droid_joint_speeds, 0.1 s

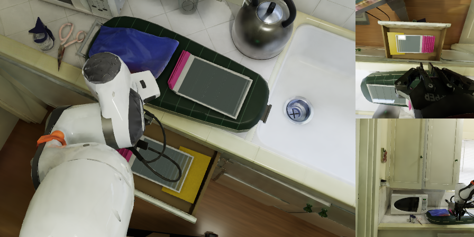R joints 18 -9 -7 -153 -6 144 30, 407 72 118, 0 -3 -100, 26 96 -3, 25. Camera 171 -82 997, 28 3 -96, 12 -99 0

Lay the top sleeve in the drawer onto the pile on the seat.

[0.06, 0.14, 0.05, -0.16, 0.03, 0.30, 0.10, 0.72]
